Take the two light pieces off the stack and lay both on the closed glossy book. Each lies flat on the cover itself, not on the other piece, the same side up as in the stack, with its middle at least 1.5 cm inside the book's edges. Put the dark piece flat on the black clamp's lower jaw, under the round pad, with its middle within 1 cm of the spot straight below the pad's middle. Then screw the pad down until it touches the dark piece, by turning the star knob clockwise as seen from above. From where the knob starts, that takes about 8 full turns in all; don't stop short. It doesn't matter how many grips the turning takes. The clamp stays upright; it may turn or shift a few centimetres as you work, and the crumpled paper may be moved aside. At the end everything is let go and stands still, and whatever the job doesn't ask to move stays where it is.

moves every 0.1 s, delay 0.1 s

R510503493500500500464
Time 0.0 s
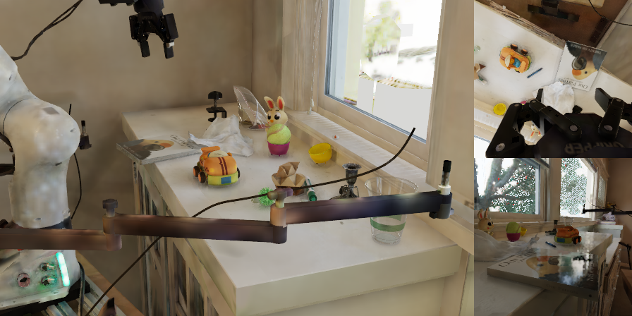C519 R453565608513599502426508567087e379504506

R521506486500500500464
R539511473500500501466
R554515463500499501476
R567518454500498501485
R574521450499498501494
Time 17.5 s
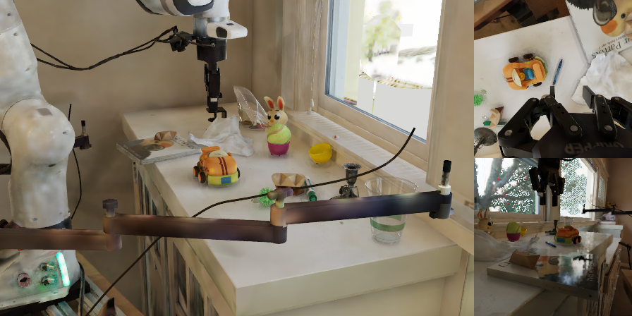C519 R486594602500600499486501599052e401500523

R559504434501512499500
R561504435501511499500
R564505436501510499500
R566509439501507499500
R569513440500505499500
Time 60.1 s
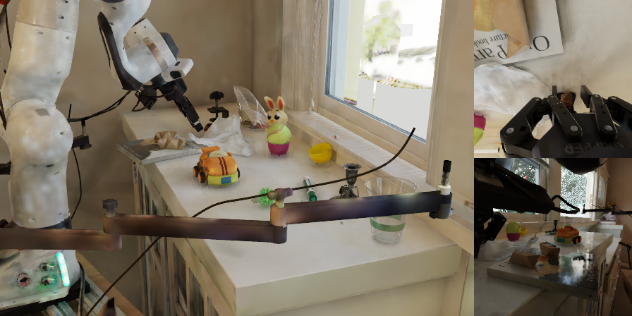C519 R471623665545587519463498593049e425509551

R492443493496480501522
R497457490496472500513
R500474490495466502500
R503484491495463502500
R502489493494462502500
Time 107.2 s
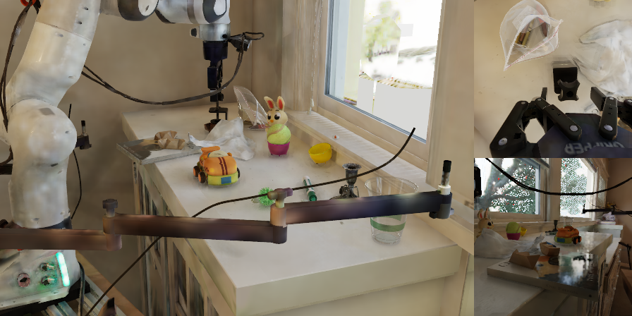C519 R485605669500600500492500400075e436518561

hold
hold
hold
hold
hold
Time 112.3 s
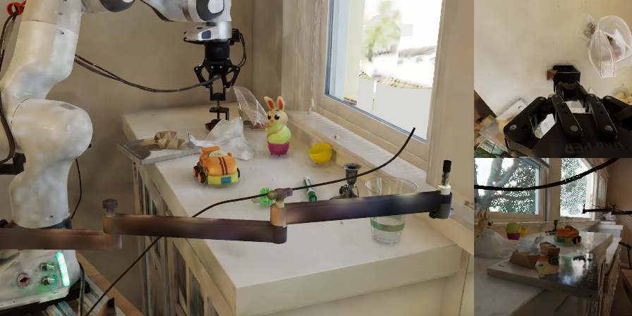C519 R486604670501600498600499492034e424518569

R497501499
R497501499
R498501499
R498501499
hold
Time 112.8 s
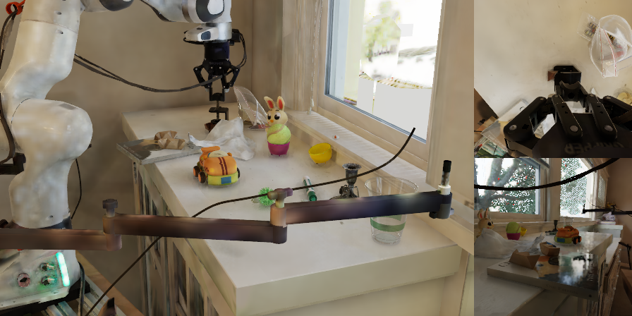C519 R486605670500600500600500491034e424518568

hold
R499501500500499500540
R500501500500499500540
R500501501500499500540
R502499501500499500531
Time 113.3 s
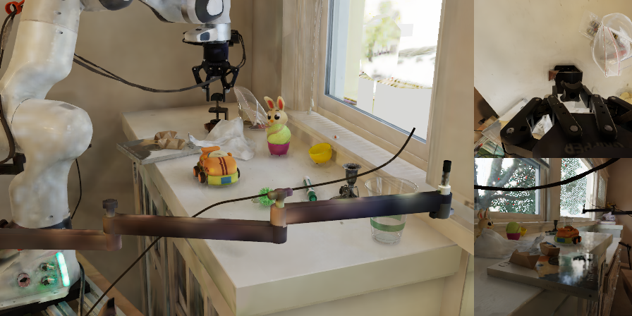C519 R485605669500600499600500491049e424518568

R503498502501491500523
R503498502501483500514
R503498501501461500505
R504498501500443500500
R505498499500430499500
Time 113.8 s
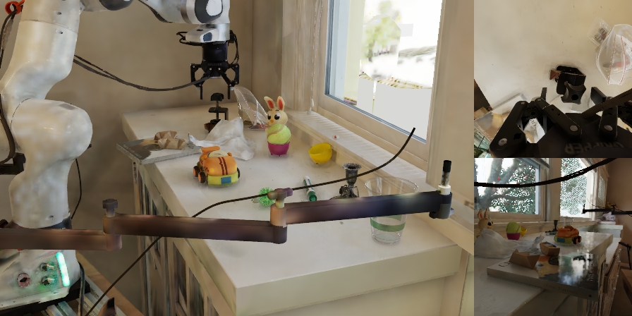C519 R484605670499600500599501514076e424518567

R507498498500424499500
R507498498500424498500
R508499497500443498500
R508499497499442498500
R508499497499435498500
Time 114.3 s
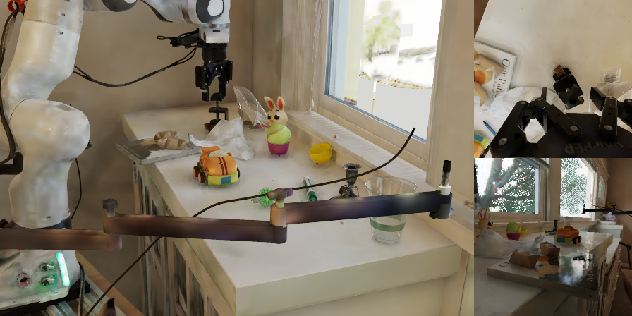C519 R483605671498600501553500585075e426517566

R507499497499426498500
R508499496499424498500
R509499496499444498500
R509500495499442498500
R509500495499436498500
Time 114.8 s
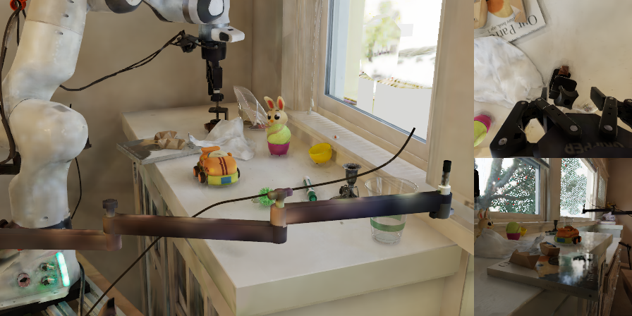C519 R483605671498600501473498596075e428517565

R509500496499427498500
R510500495499422498500
R510501495499423498500
R511502495498442498500
R511503495498441498500
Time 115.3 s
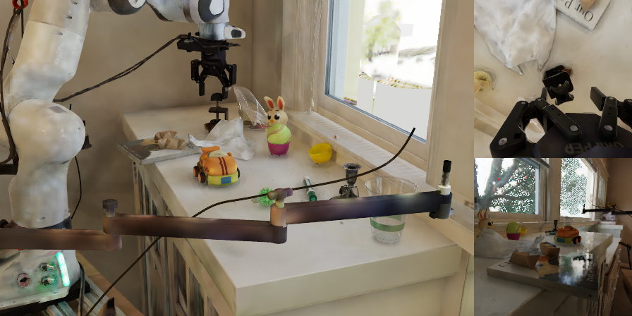C519 R483604671498600502408498540075e430517564

R511503495498435498500
R510503496498427498500
R511504496498423498500
R512504496498423498500
R512504496498444499500
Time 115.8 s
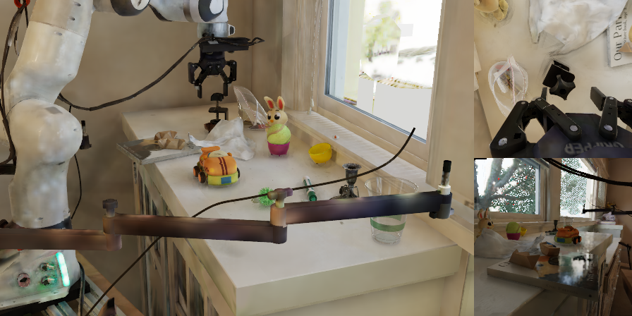C519 R482604670499600501411500455075e432517562

R513504497498443499500
R513504497498437499500
R513504497499427499500
R513503497499447499500
R513503496498468499500
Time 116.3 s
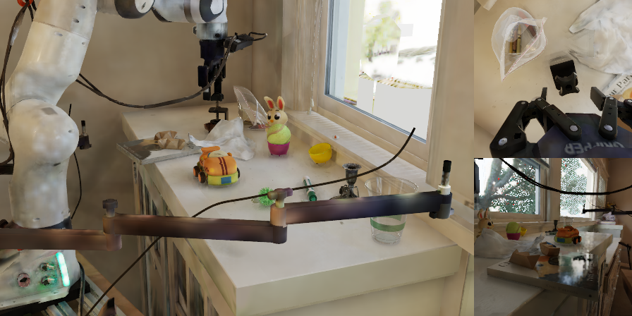C519 R482604670499600501471501404075e434518561

R513503496498485499500
R513503497498493499500
R512503497498497500500
R513503497
R511502497
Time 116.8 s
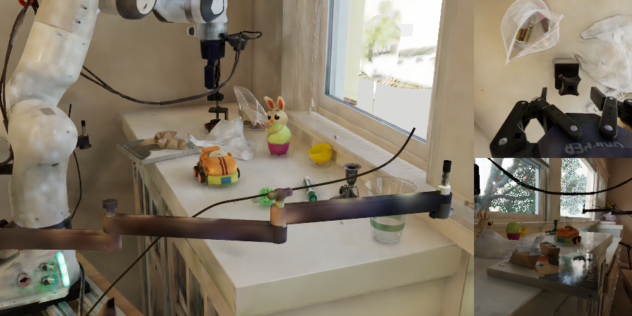C519 R483604670500600501490501400075e435518561

R508501499
R504499502
R501498503
R499498502
hold
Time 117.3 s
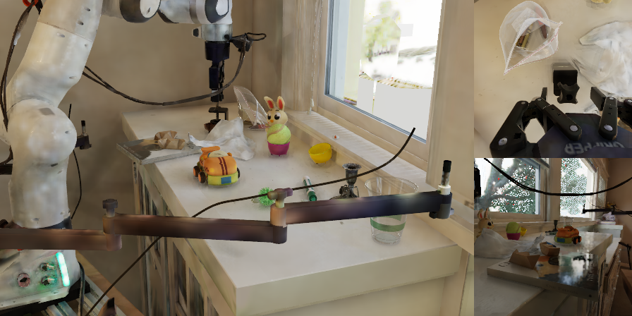C519 R486605669499600500491499400075e437519562

hold
hold
hold
R500501500500500499460
R500501500500500499460
R499501500500500499460
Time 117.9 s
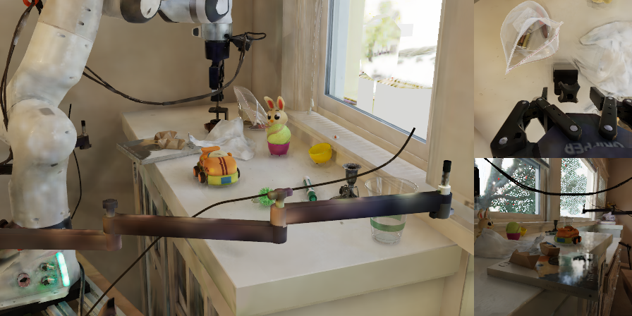C519 R486605670499600500491499400069e437519562

R499501500500501500470
R499501500500501500479
R500501499500501500488
R500501499500509500500
R500501499500517500500
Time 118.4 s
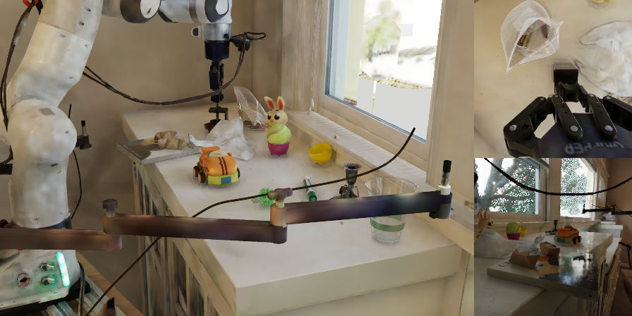C519 R485605670500600499491499400034e437519562

R500501499500539500500
R500500500500558500500
R499499500501571500500
R499498500501577500500
R499496500502580500500
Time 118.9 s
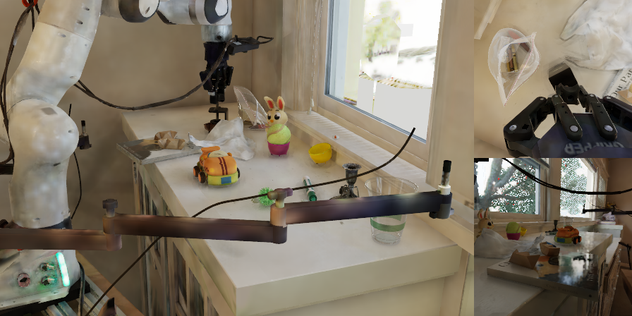C519 R486606669500600498438499422034e436519563

R499494501502579500500
R499494501502559500500
R499494501502559500500
R499494500502565500500
R499494500502574500500
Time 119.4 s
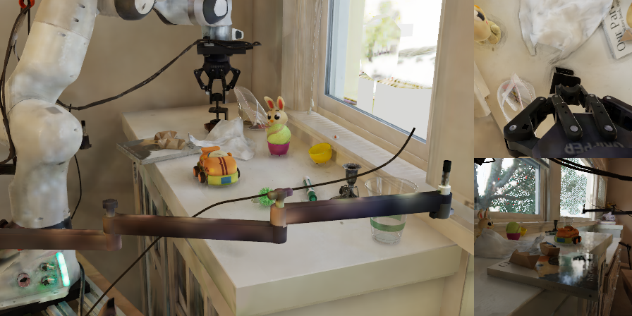C519 R485607669500600498400500497034e433519565

R499494500502578499500
R498494501502578499500
R498494501502558499500
R498494500503559500500
R499494500503566500500
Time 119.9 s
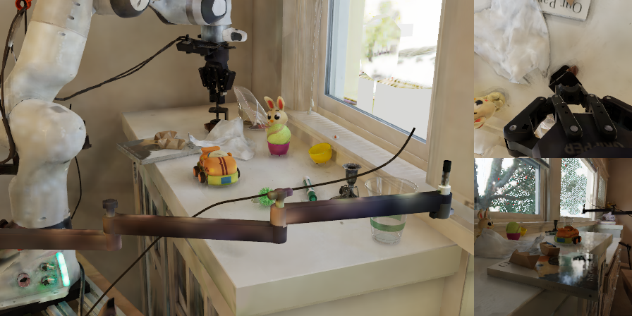C519 R485606670500600498434502576034e431519566

R499495500503574500500
R499495500503576500500
R498496500502557500500
R498496500502558500500
R498496500503565500500
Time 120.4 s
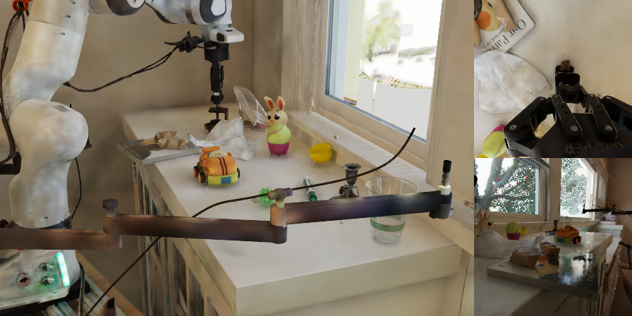C519 R486606670500600498506502600034e429519567

R498496500503574500500
R498496500503576500500
R498496500503557500500
R498496500503558500500
R497496500503565500500
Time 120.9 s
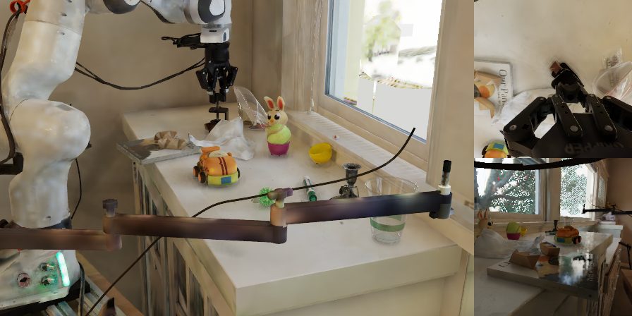C519 R486606670501600498581501558034e427519568

R497497500503574500500
R497497500503555500500
R497498500503534501500
R497498501503517501500
R497499501503509502500
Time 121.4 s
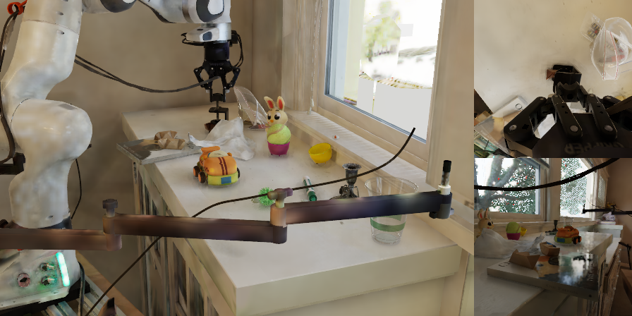C519 R486605670502600497600498497034e425519569

R497499501503505502500
R497499501503503502500
R497499500502502501500
R497499500
R497499499
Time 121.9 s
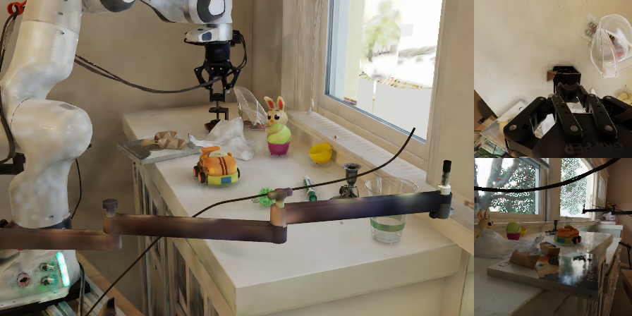C519 R486605670500600499600500491034e425518569

R497499499
R498499499
hold
hold
hold
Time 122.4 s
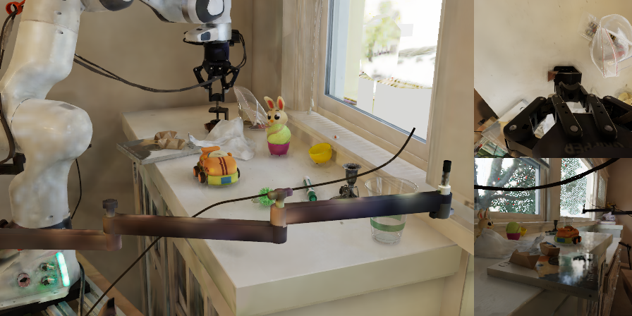C519 R485605670500600500600500490034e424518568

hold
R500500500500499500540
R500500500500499500540
R500501500500499500540
R500501500500499500531
R501501500500491500522
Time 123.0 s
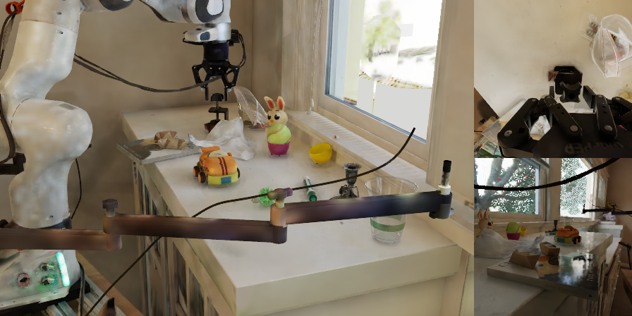C519 R485605670500600500600500491053e424518568

R501501500500483500514
R501501500500461500505
R501501500500442500500
R502500499500429500500
R505500498500423499500
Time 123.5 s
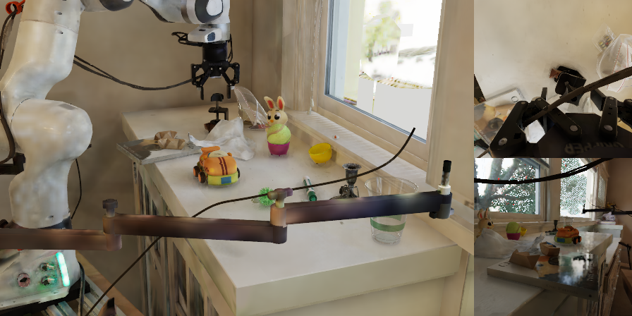C519 R484605670499600500596501529075e425518568

R506500497500422499500
R506500497500442499500
R506500497500440499500
R506500497500434498500
R506500497500425498500
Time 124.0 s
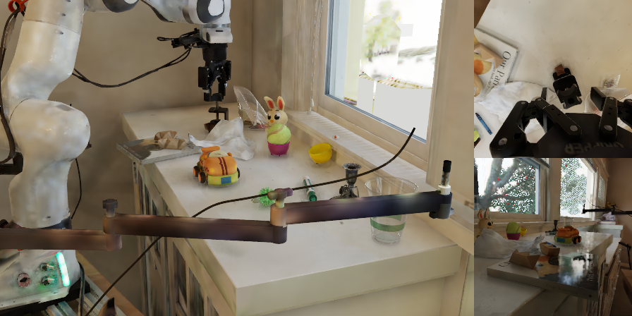C519 R484605671498600501541500591075e427518566

R507500496500423498500
R507500496499442498500
R508500496499441498500
R507500496499435498500
R507500496499426498500
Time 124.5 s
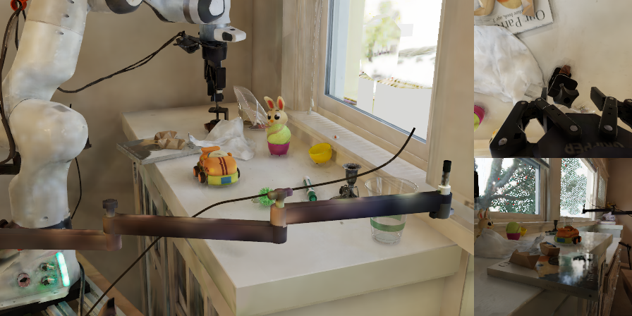C519 R483605671498600501468499595075e428518565

R508501496499421498500
R509501495499422498500
R509501496499442499500
R510501496499441499500
R510501496499435499500
